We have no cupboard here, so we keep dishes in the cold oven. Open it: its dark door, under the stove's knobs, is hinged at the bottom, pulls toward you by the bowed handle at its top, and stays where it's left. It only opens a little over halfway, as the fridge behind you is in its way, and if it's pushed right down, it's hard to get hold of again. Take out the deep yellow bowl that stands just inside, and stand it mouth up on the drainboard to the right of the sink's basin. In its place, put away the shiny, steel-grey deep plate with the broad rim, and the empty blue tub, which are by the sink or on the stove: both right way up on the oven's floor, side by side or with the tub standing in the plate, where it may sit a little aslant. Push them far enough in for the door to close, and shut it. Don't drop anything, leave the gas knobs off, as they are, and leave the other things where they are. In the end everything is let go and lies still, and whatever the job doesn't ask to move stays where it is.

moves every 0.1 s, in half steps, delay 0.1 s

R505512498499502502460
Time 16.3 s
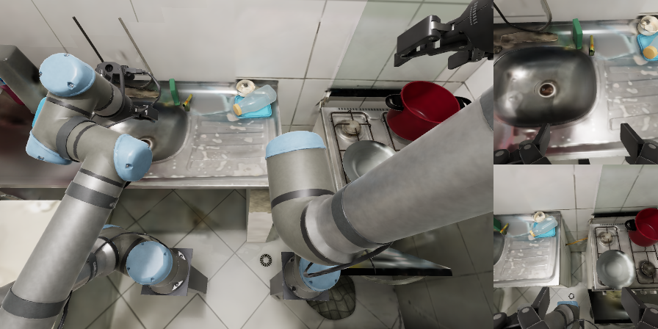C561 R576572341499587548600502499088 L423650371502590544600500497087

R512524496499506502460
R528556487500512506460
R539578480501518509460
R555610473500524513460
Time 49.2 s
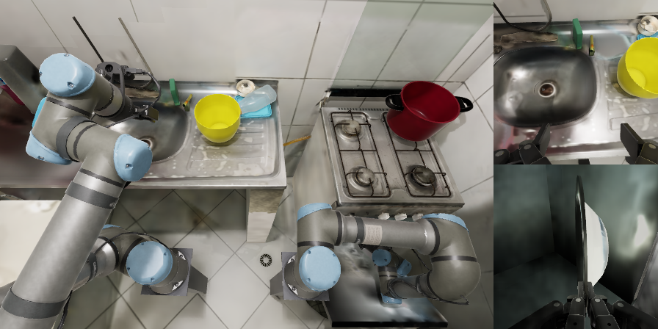C561 R661864349465562571501576435005 L423650371502590544600500497087

R495568560510500502496
R495550537
R496548528
R496540518
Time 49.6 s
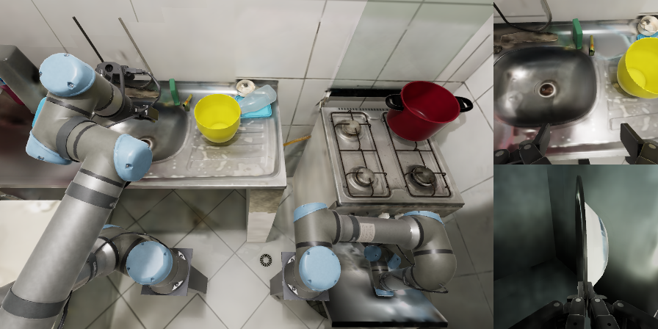C561 R661875358465558573501578438005 L423650371502590544600500497087

R496536516
R497520508500500500530
R498510506500500500530
R497500501500500500530
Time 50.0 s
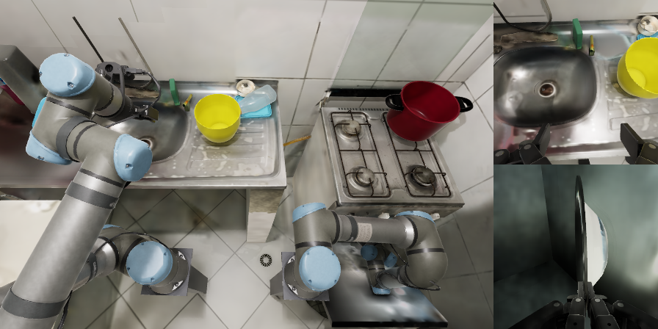C561 R661879359465558573501578438016 L423650371502590544600500497087

R497500501500500500518
R498500499500500500506
hold
hold
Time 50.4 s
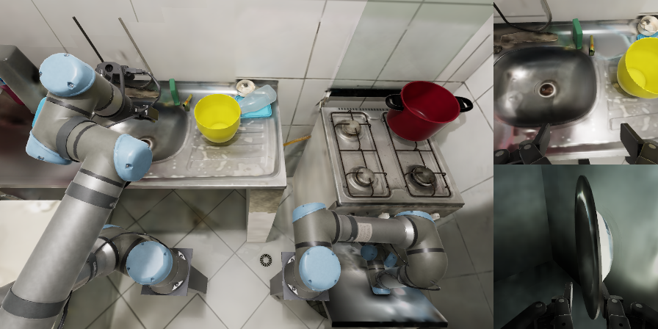C561 R661879359465558573501578438034 L423650371502590544600500497087

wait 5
R500510494496500500500
R500520489490500498500
R501536479481500499500
R498542476477500500500
R497548473477500500500
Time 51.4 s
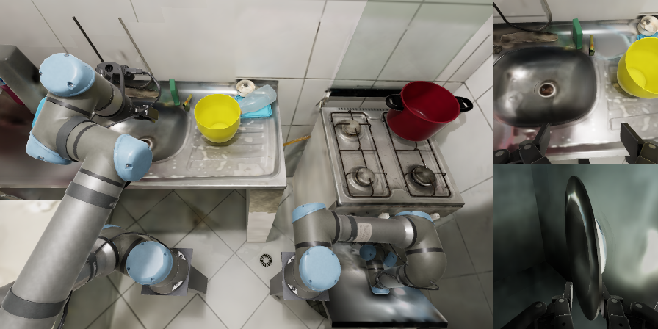C561 R661884356465565567501572431034 L423650371502590544600500497087

R498548476478500501500
R499550478481500499500
R499550480480500501500
R498542482483500500500
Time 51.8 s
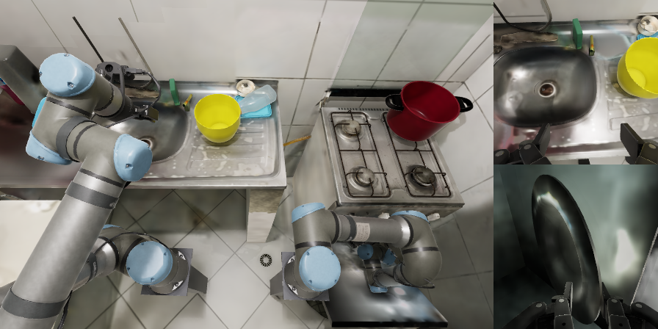C561 R661893352465573558501562422034 L423650371502590544600500497087

R499536485485500501500
R499528485487500500500
R499524485489500500500
R499518487492500499500
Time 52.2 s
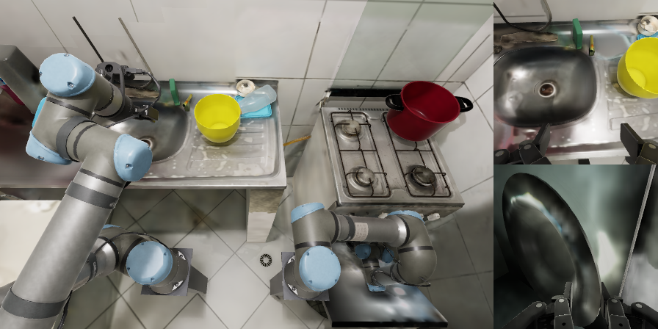C561 R661898349465578552501555417034 L423650371502590544600500497087

R498514489494500500500
R498508493
R499504497
hold
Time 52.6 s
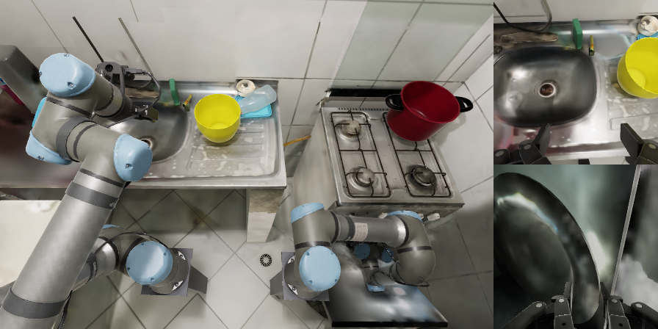C561 R661900347465580549501553415034 L423650371502590544600500497087

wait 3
R499488491
R500478483
R502460467
R508450460
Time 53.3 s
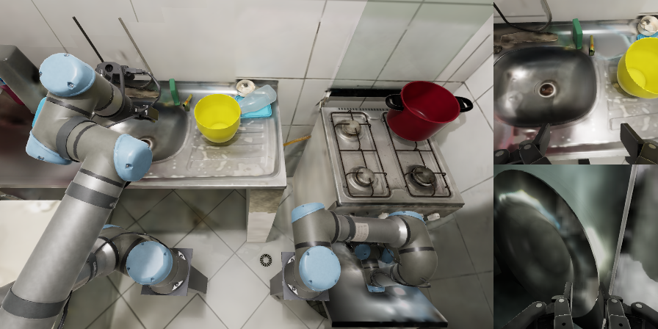C561 R660897345465580549501553415034 L423650371502590544600500497087

R507436453501496496508
R506432455500494494508
R503406446504486484508
R503386439506480479500
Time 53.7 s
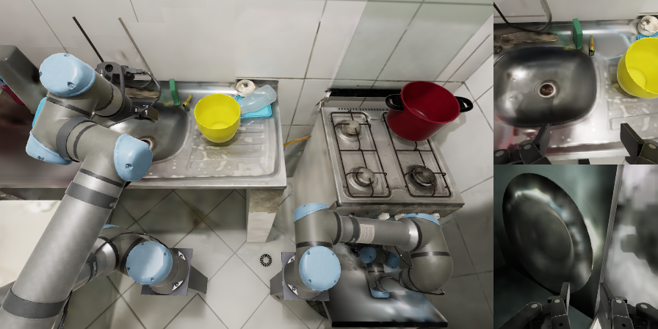C561 R660885336466580549506553416042 L423650371502590544600500497087

R502364430510474474500
R503362429510474474500
R502358426510474474500
R503360429508474473500
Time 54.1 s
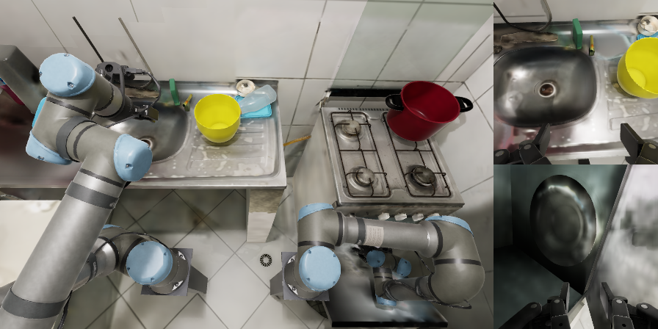C561 R660860324471583548529556422042 L423650371502590544600500497087

R502358430508474473500
R499358434508474473500
R499354438509474476500
R497352445508474477500
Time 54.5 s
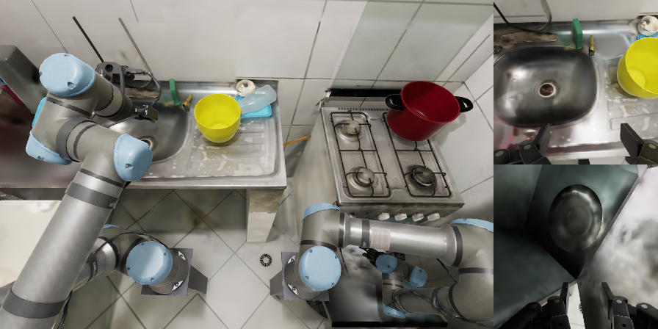C561 R659834312477584549550553432042 L423650371502590544600500497087

R496348454508474479500
R494348459507474481500
R493346468506474483500
R491346473504474484500
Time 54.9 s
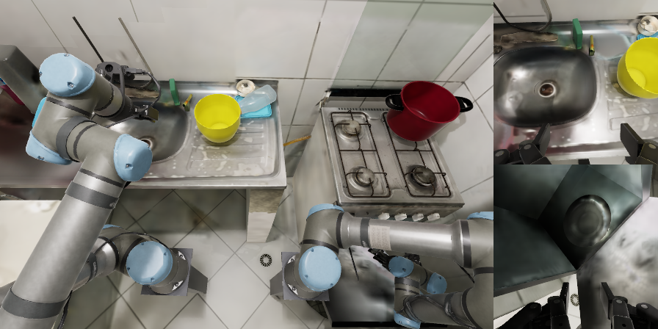C561 R658807304478584549566550444042 L423650371502590544600500497087

R488344481503476486500
R488344485502476488500
R488342487504476489500
R488344487504476489500
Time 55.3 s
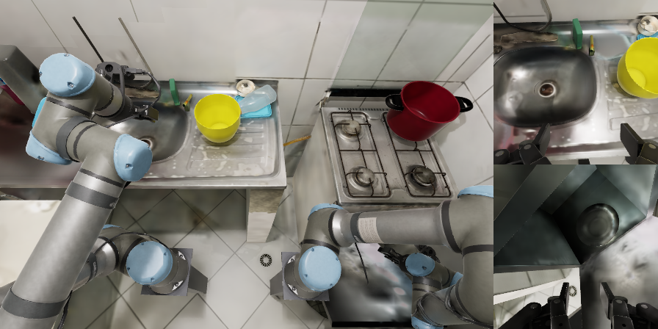C561 R656778302477585547578545456042 L423650371502590544600500497087

R488344487504476489500 L496486499
R490344488503476491500 L492474497
R488342487502474488500 L482442496
R485344488504474489500 L477422494
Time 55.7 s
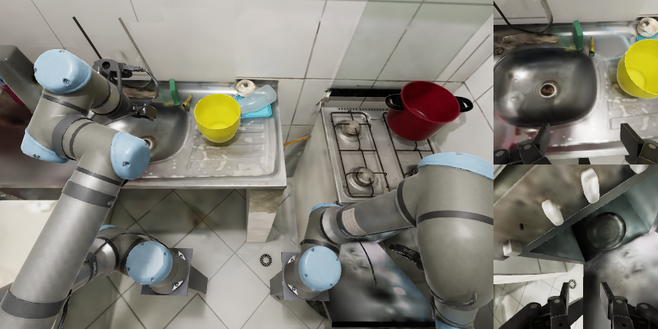C561 R654750300475585546586541471042 L422646371502590544600500497087

R472348496504472489500 L471404491
R463350503505470491500 L472406490
R439358514508466490500 L471404491
R426364522510464491500 L471404491
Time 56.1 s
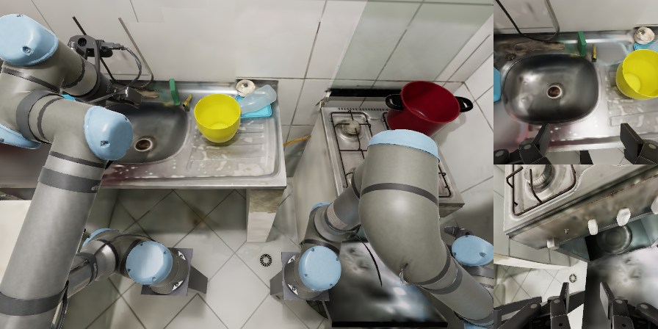C561 R647723300472585544592536489042 L417628369502590544600500497087

R405382533511462493500 L471404491
R396394540510462495500 L469406491
R381416550510460495500 L471406491
R376428554512460496500 L471408491
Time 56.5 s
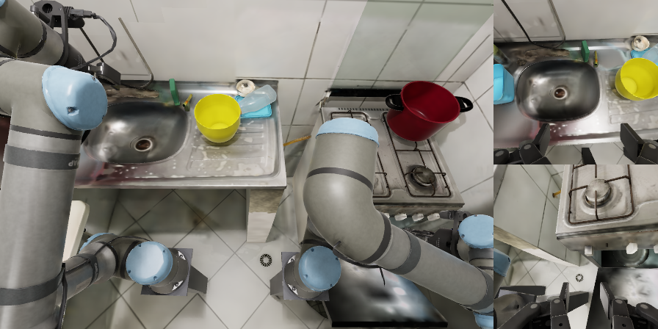C561 R628703307464583543593533514042 L411611367502590544600500497087

R367442560511460498500 L479428492
R365448561513460500500 L484450496
R364452563511462500500 L494478498
R365452561513462500500 L496490499
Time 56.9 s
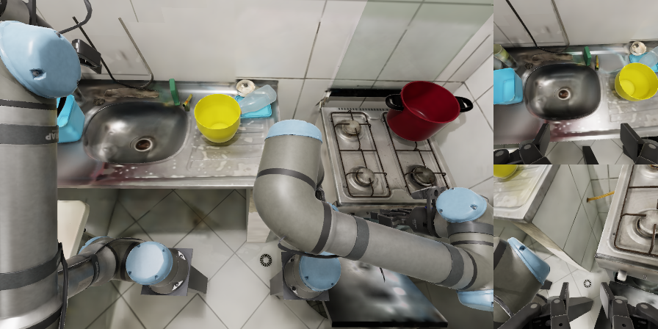C561 R604692318454580538587531540042 L408600366501590544600500497087

R364452563513462499500
R364452563513460499500
R365452561513460499500
R365450561511462500500
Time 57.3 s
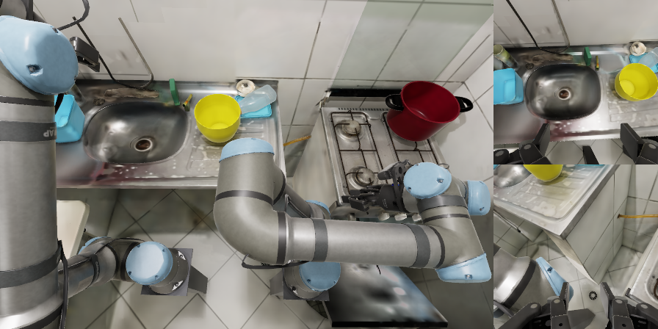C561 R579684330446577532574526562042 L408600366501590544600500497087

R363452558513464500500
R363454558511464500500
R360460555513466500500
R358462554511466500500
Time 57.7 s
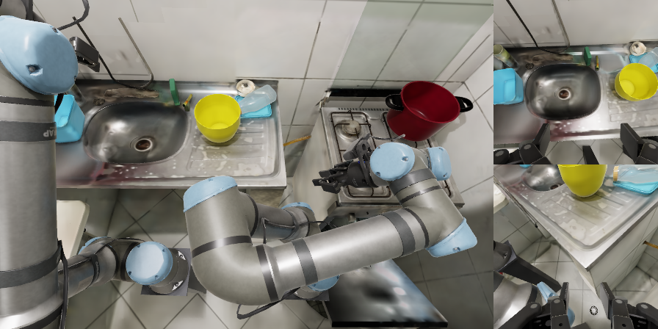C561 R554675341439575524558521579042 L408600366502590544600500497087

R355466551513470500500
R356466549512470502500
R353472546512474502500
R354474544510474502500
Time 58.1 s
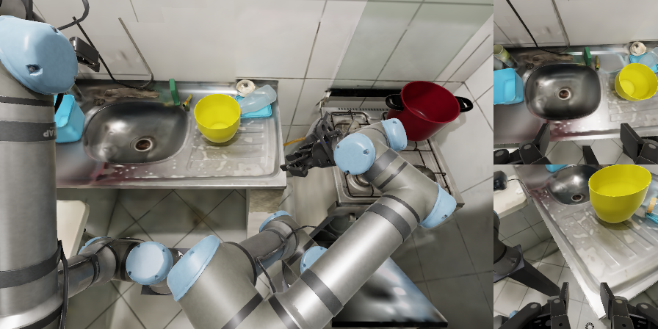C561 R527669350434573518541515590042 L408600366502590544600500497087

R351478541510476502500
R349482538507478505500
R348484536509480505500
R347488533507482505500
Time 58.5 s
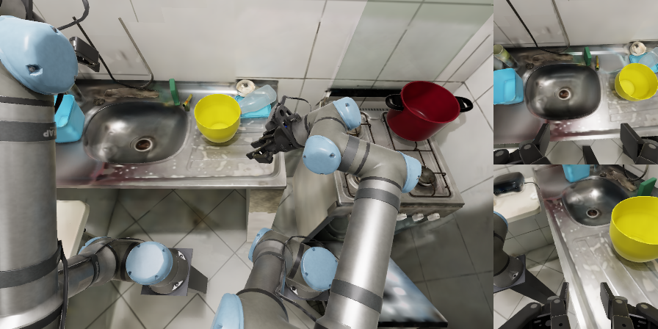C561 R500666357430571512528511595042 L408600366502590544600500497087

R346492531509482505500
R347494529507484505500
R347494529509486505500
R347494529507486505500
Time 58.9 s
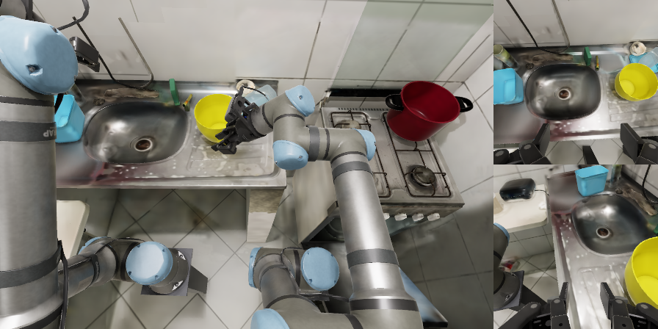C561 R472664363427568509517506598042 L408600366502590544600500497087

R347496529507486505500
R347496529507484505500
R347494529509486505500
R347494529509486505500
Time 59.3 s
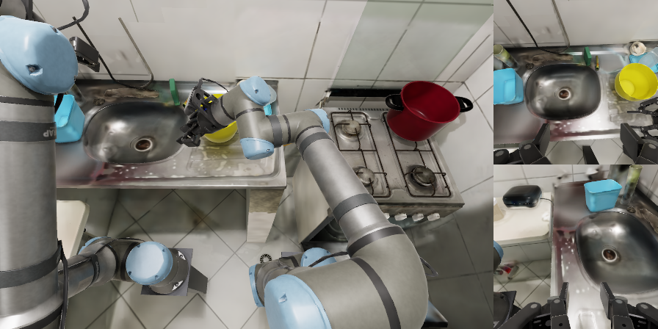C561 R444664369424565504508502600042 L408600366502590544600500497087

R347494529509486505500
R347496529507484505500
R347496529507484505500
R347496529507486505500
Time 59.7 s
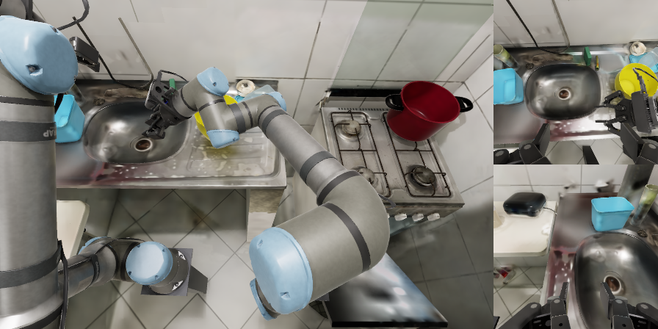C561 R416663374422563500498498600042 L408600366502590544600500497087

R347496529509486505500
R347496529509486505500
R348498529507486505500
R348500529507488505500
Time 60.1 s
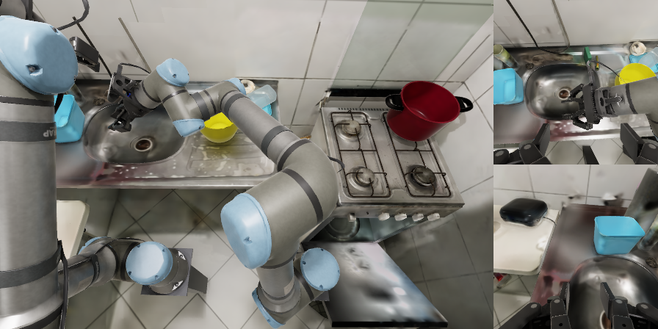C561 R387662379420560496490493599042 L408600366502590544600500497087

R349510528505490504500
R347516527503492503500
R349524528
R349528528
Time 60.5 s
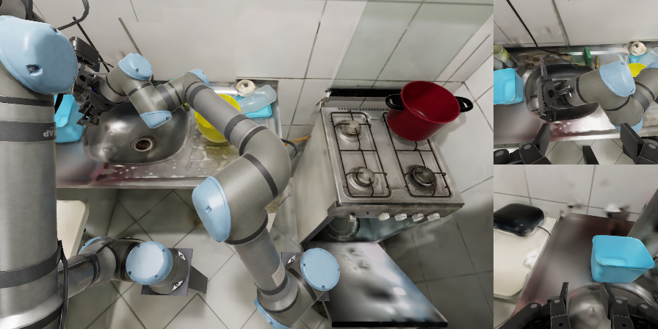C561 R359664384419558493484490598042 L408600366502590544600500497087

R363532524
R377530523
R415522516
R443514511
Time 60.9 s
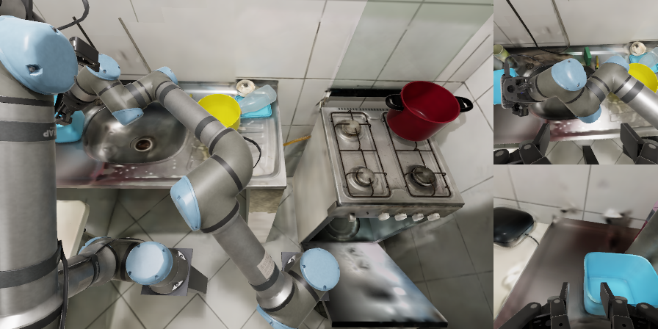C561 R337670389419558493484490598042 L408600366502590544600500497087

R477506504
R489502502
hold
hold
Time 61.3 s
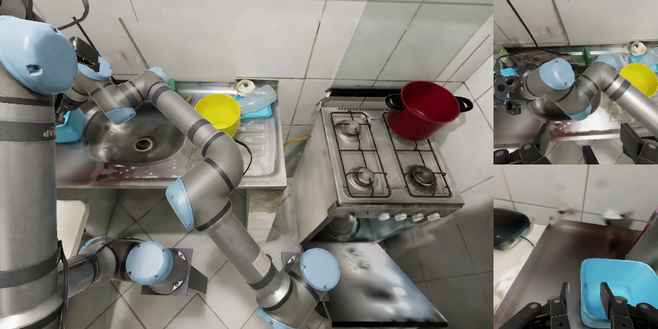C561 R334671389419558493484490598042 L408600366502590544600500497087

hold
R497512501
R493524502
R487546501502498501500
R482562502502496501500
R480564501
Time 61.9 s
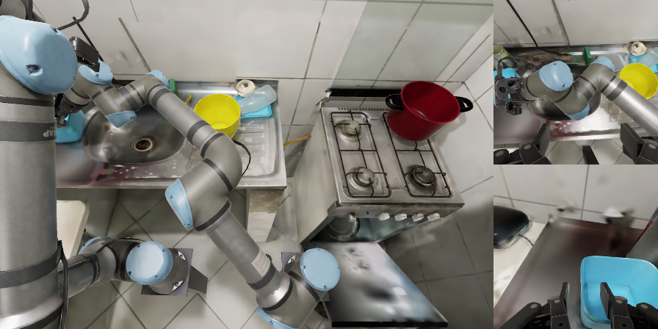C561 R332677389419558493484489598042 L408600366502590544600500497087

R478554501
R475542497
R473540499
R477534498
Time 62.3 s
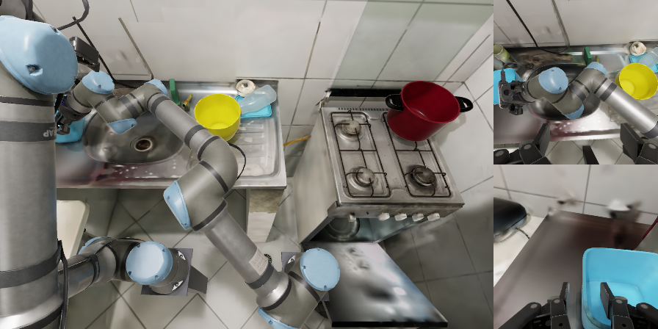C561 R327686389419558492483489598042 L408600366502590544600500497087

R481530499
R490516498500498500460
R494506500500498500460
R500500500500498500460
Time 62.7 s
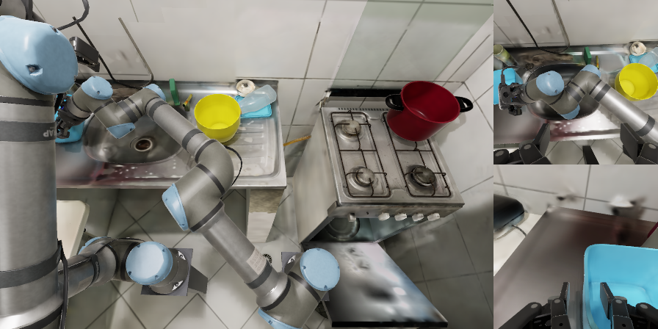C561 R325690389419558491482489598027 L408600366502590544600500497087

R501502503500500500474
R502502501500500500488
R502500501500502500495
R502500501500500500495
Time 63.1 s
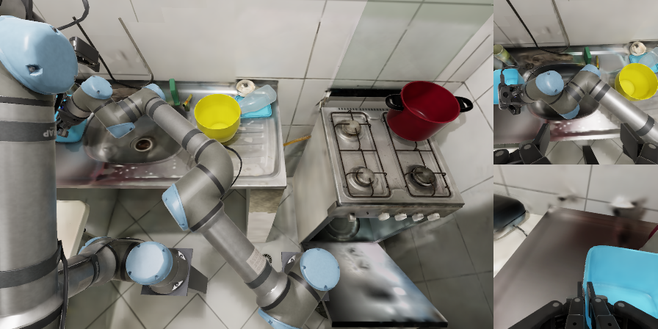C561 R325690389419558491482489598006 L408600366502590544600500497087

R501500503498500499494
hold
hold
hold
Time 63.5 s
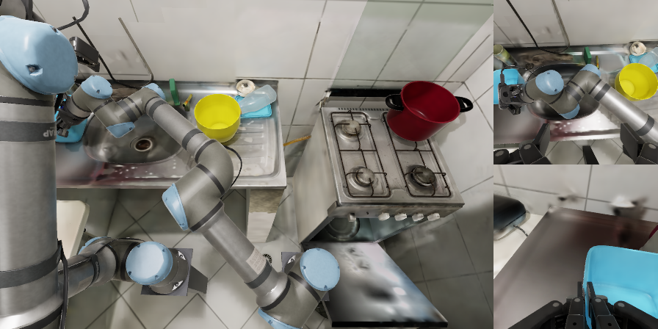C561 R325690389419558491482490598006 L408600366502590544600500497087

hold
R504486500
R507474498
R528448493
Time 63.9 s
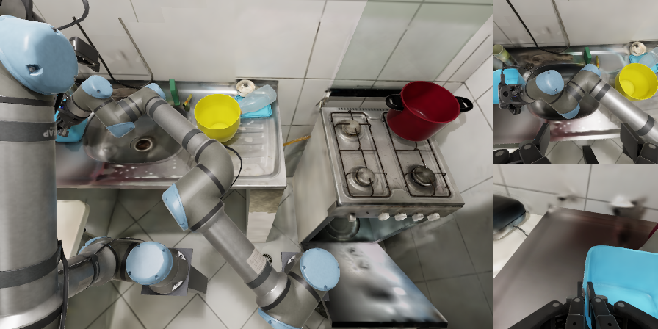C561 R326689389419559491482490598006 L408600366502590544600500497087

R545430489
R547436488
R536452490
R517478494
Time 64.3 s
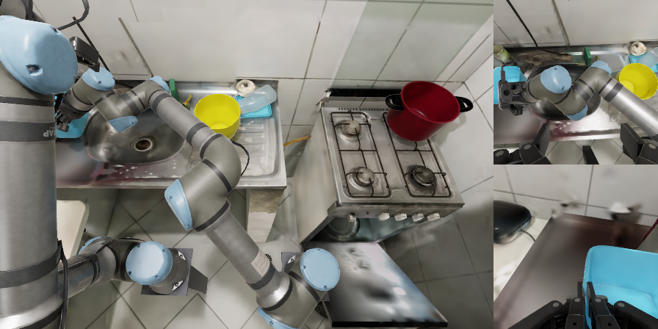C561 R333679387419559491482491598006 L408600366502590544600500497087

R508486496
R498494499
R498494499
R498494499
